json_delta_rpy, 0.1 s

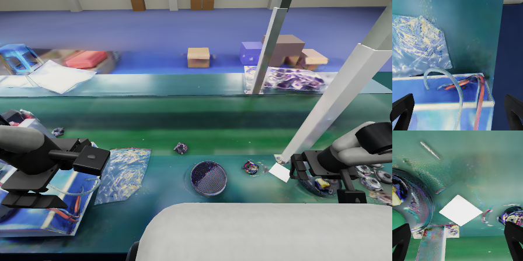R 278 -262 118, 13 0 -99, -1 100 0, 89. L 206 327 216, -1 -1 -100, -100 1 1, 89. Base. Camera 64 60 528, 69 1 -72, 1 -100 -1

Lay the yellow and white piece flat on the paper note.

{"right": {"position": {"x": 0.5, "y": -3.4, "z": -1.6}, "rotation": {"roll": 0.2, "pitch": -0.1, "yaw": -0.3}}}
